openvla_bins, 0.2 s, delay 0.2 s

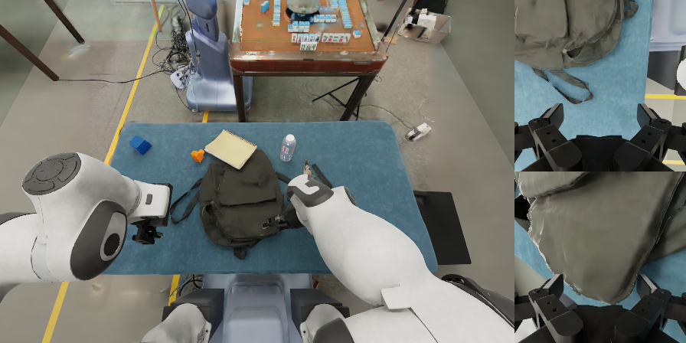R 61 219 805, -66 44 61, 75 26 61, 85. L -269 129 573, 1 39 92, 2 92 -39, 85. Camera 890, -1 -39 -92

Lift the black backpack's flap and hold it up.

124 121 123 113 140 146 234 128 128 128 128 128 128 255
